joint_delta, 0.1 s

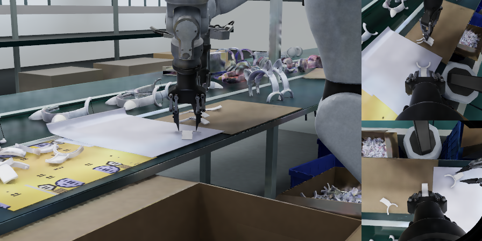R joints 28 48 -80 106 -11 8 -73, 404 -147 41, 0 0 -100, 29 96 1, 26. L joints -49 -64 115 -111 -92 20 -1, 388 22 30, 9 -37 -93, -97 -25 0, 44. Camera 38 1253 323, 28 -94 -21, -96 -29 0

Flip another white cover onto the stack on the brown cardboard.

R503507481495499495517488 L512496500507503495495501
